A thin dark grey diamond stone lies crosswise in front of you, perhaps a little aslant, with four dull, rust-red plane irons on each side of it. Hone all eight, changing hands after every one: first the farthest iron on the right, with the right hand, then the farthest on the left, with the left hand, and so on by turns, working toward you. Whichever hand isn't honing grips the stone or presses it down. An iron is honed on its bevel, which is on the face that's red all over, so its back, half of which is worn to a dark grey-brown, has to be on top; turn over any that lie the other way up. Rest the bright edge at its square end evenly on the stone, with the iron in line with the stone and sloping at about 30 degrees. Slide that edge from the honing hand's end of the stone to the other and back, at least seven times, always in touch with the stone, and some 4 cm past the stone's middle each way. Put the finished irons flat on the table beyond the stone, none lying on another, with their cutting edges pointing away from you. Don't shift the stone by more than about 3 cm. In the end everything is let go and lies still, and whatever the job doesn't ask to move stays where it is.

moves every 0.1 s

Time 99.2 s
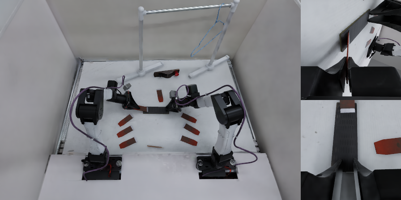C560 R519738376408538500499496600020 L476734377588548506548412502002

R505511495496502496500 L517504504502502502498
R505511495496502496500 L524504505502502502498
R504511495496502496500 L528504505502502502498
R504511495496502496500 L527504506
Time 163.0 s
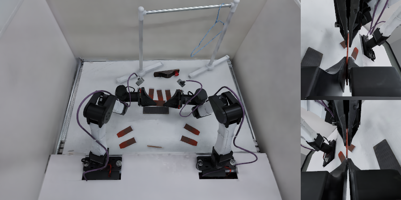C560 R512709369400496508503571570002 L502708373600496500497428431002

R500498499500499501514
R500498499500499501514
R500498499500499501513
hold
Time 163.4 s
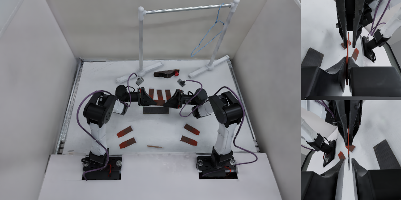C560 R512708369400496508503571571015 L502708373600496501498428431002

hold
L499499498
hold
R509502499500500500511 L500499498
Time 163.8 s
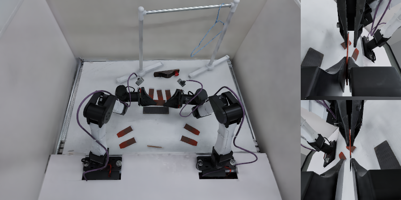C560 R512708369400495508502571571016 L502708373600496501498428431002

R518503498499500499511 L500499498
R521506498505498496500 L496500499496500503498
R518509496509496492495 L491501500490498507498
R511514497516493489494 L487506503485496510498
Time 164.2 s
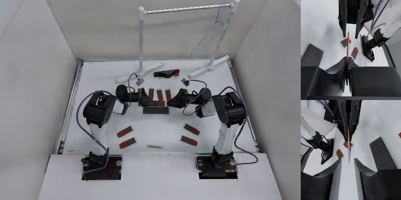C560 R518708370400498508505567574023 L502710373600500502501423437002

R507522499520492486495 L483506506483494512498
R504531503522491484500 L484511509481493514498
R502538505521492483500 L487518511479493515498
R500541502521491483500 L490520513479493515498
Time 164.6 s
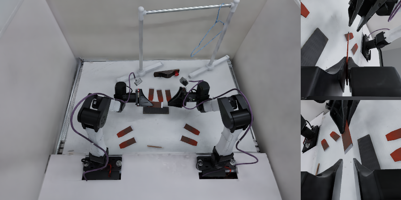C560 R519714373401510504508548587020 L497716374599514507516412455002

R499542499521491482500 L492517514480493515498
R499541499522491482500 L493517513481493515498
R497539497521492483500 L494517512482494514498
R496534494515492486500 L496513510486495511498
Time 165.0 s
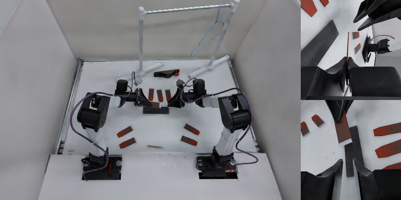C560 R520722376403523503509525596020 L495721377595530510531408475002

R497532493512493487500 L496514508487496509498
R497529495510494489500 L497513506489497508498
R497527496509494490500 L498511507490498507498
R497525495507494491500 L499507508493498506498
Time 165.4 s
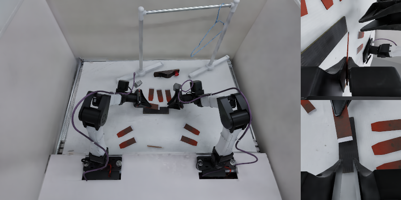C560 R520727376405532503507512599020 L494727377591540509540409489002

R497522495505495493500 L500504508495499504498
R497520495506495493500 L501503506495499504498
R496520494507495492500 L502503506493498504498
R496521493507494491500 L502503507492498505498
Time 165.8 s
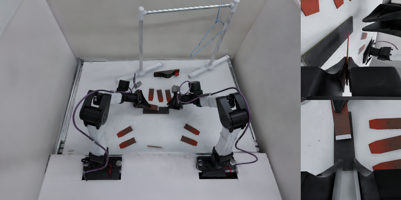C560 R520730377407537505506503600020 L493729377589545508546411497002

R496519492504495493500 L502500507494499503498
R498516492501496495500 L502498507497499502498
R498513492498496497500 L502496505
R498512491497497497500 L503494505
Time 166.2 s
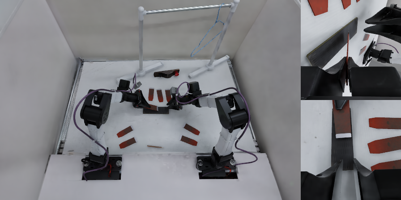C560 R520732377409540505504497600020 L493731378587549508549413501002

R498511491496497498500 L503493505
R497511491496497498500 L504492505
R497509492497497498500 L504493505
R497506494498498499500 L503494503
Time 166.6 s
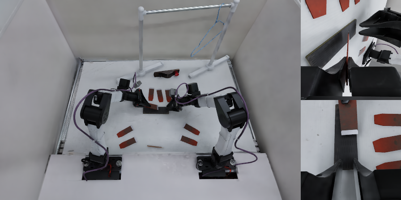C560 R519735375409542502502500600020 L493730379587549509549413501002

R499501498 L502497500
L502499498
R500498502 L502499498
R500498502 L502499498
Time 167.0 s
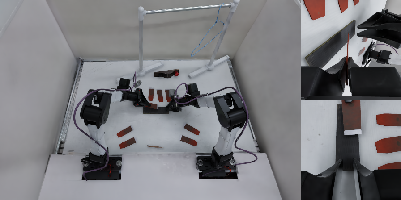C560 R519735375410543501502500600020 L493729380587549509549413501002

L502499498
L501499499
hold
hold
hold
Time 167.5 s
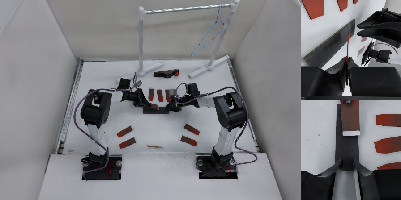C560 R519735375410543501502500600020 L494729379587548508548412501002

hold
hold
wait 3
R503504499 L490504491497502497498
R505509499 L480508482494504495498
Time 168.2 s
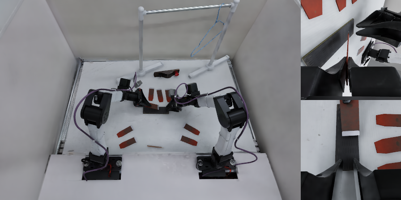C560 R519735375410543502502500600020 L494729379588547506547412501002

R505512498 L472508485496505494498
R504514497 L466508490498504495498
R503515496 L466513487498503497498
R502514495 L469515483497502498498
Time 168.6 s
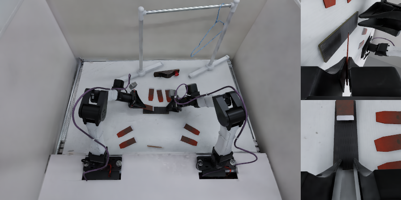C560 R519737376410543502502500600020 L485731377590543504543410502002

R502513495 L476513484498502498498
R502512495 L480512485498501498498
R502512495 L483515487498500502498
R503513494 L484520488498499506498
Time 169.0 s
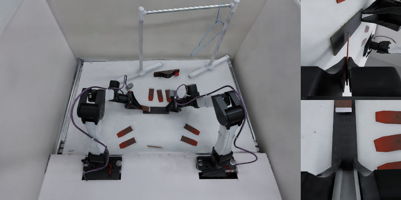C560 R519738376409542502502499600020 L480733377591542505542409501002

R503514493 L494519495500498509498
R504516493 L503518501501497511498
R504516492497499499500 L512517501500497510498
R504517492497499498500 L519513500500498509498
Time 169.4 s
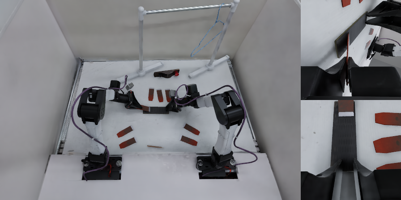C560 R519738376408540502501498600020 L481734378588546506547412499002

R504517492497500497500 L522511498499498507498
R504517492497500497500 L522510498499497507498
R505515493497501496500 L521510499499496507498
R505513493497501496500 L522510499499496507498
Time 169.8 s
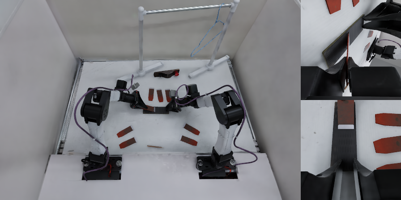C560 R519738376408539501500498600020 L489734378588548505548412499002

R505513493497501496500 L522510499498495507498
R505513493497501496500 L522510499498495506498
R506513493497501496500 L521510499498494507498
R505513493497501496500 L521510500499494507498
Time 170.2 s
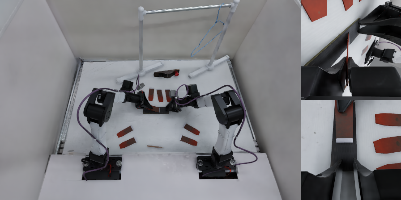C560 R519738376408539501500498600020 L497734377587550504550413500002

R506513493497501496500 L520510500499493507498
R505513493497501496500 L520510501499492507498
R505512493497501496500 L498512499499495505498
R505512493496501496500 L476513497499499504498
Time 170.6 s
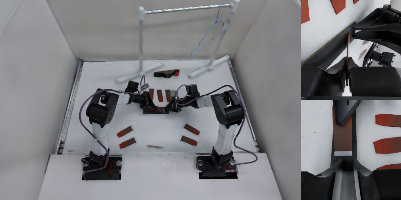C560 R519738376408539501500496600020 L503734376586551505551414501002

R505512494496501496500 L464514497499500504498
R505511494496502496500 L453514495499501503498
R505511494496502496500 L449513494499501502498
R505512494496502496500 L449513492500501502498
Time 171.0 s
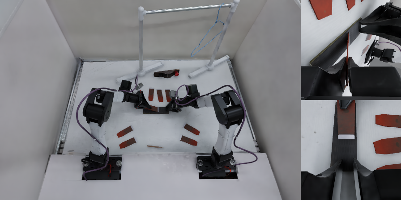C560 R519738376408538501499496600020 L492734378587549505549413500002

R505511495496502496500 L446512491499500502498
R505512494496502496500 L446511489500499501498
R505512494496502496500 L457511487
R505512494496502496500 L480511491499500504498
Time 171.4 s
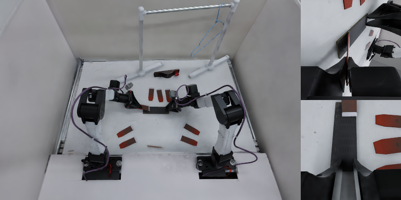C560 R519738376408538501499496600020 L478735379588547508547412501002

R505511495496502496500 L503511493499500505498
R505512495496502496500 L517510493499501506498
R505512495496502496500 L523510494499501506498
R505512495496502496500 L524510496499499506498
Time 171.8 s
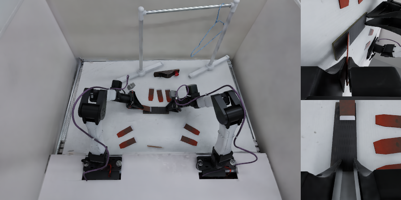C560 R519738376408538501499496600020 L483734378588547505547412499002

R505511495496502496500 L522510498499498506498
R505512495496502496500 L521510500499496507498
R505512495496502496500 L521510499499496507498
R505512495496502496500 L522510500499495507498
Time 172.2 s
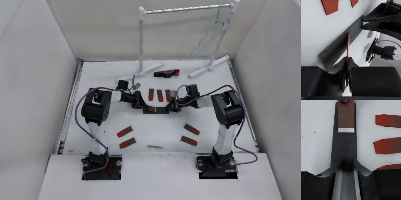C560 R519738376408538501499496600020 L491734378587549504549413499002

R505511495496502496500 L522510500499495506498
R505512495496502496500 L522510500499494506498
R505512495496502496500 L521510500499494506498
R505511495496502496500 L520510500499493506498
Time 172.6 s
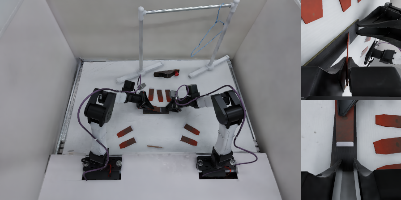C560 R519738376408538501499496600020 L499734377586550505550414500002

R505511494496502496500 L519510500499492506498
R505511495496502496500 L497512499499495505498
R505512494496502496500 L475513497498499504498
R505512494495502496500 L464514496498500504498
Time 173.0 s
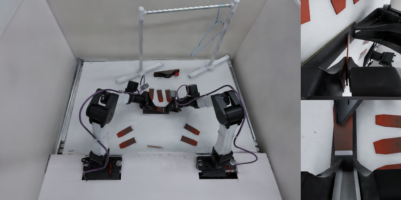C560 R519738376408538501499496600020 L503734376586551505551414501002

R505512494496502496500 L453514495498501503498
R505511495496502496500 L449513494499501502498
R505511495496502496500 L449513492500501502498
R505512494495502496500 L446512491500500501498
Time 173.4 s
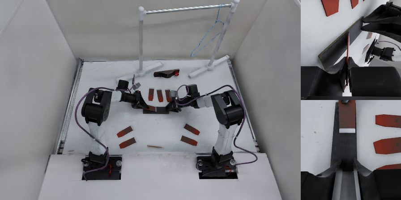C560 R519738376408538501499496600020 L490734378587549505549413501002

R505512494495502496500 L446511489500500501498
R505512494495502496500 L457511487
R505512494495502496500 L480511490499500503498
R505512494495502496500 L503511494500500505498
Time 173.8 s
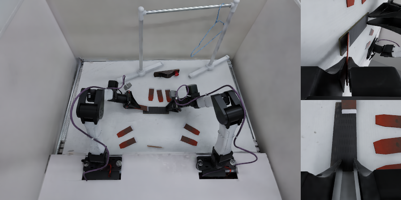C560 R519738376408538501499496600020 L477735379588547508547412501002

R505512494495502496500 L517510495500500506498
R505512494495502496500 L524510496499500506498
R505512494495502496500 L524510496499499506498
R505512494495502496500 L522510497499498506498
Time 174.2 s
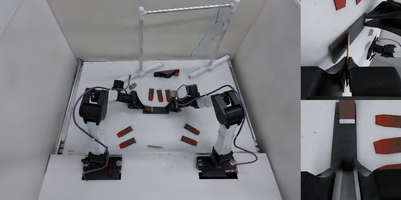C560 R519738376408538501499496600020 L485734378588547505547412499002

R505512494495502496500 L521510499499497506498
R505512494495502496500 L521510499498496506498
R505511494496502496500 L521510499498495507498
R505511494496502496500 L521510500498495507498
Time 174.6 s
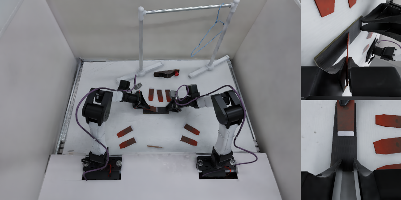C560 R519738376408538501499496600020 L493734377587549504549413499002

R505512494495502496500 L521510500499494506498
R505512494495502496500 L522509500499493506498
R505512494495502496500 L521510501499493506498
R505512494495502496500 L520510500499493506498
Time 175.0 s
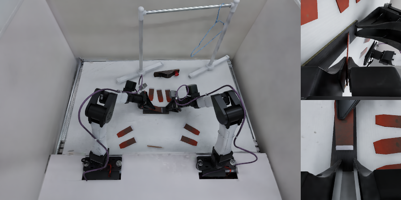C560 R519738376408538501499496600020 L501734377586551505551414501002

R505512494495502496500 L496512499499496505498
R505511494495502496500 L474513497499498504498
R505511494496502496500 L464514497499500504498
R504512494495502496500 L453513496499500503498
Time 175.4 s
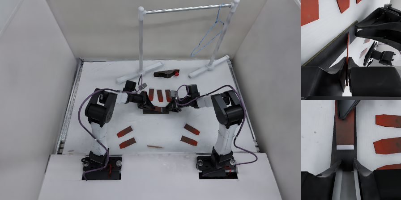C560 R519738376408538501499496600020 L500734377586550505551414501002

R505512494495502496500 L451513493499501502498
R505512494495502496500 L452512492
R505512495495502496500 L461512490499501502498
R505511494495502496500 L468511489
